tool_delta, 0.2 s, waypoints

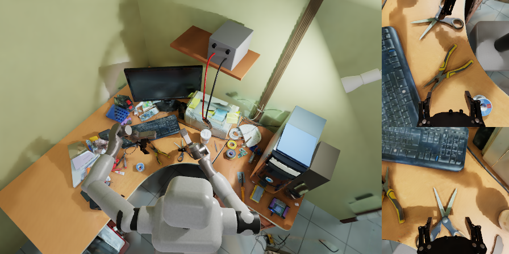R -13 1297 639, -29 82 50, 87 1 49, 70. L -256 1251 608, 42 91 1, 1 1 -100, 70. Camera 1356, 2 85 53, 100 -2 0

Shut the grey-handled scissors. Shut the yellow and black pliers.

R505495506500499499500 L502496505496495510500
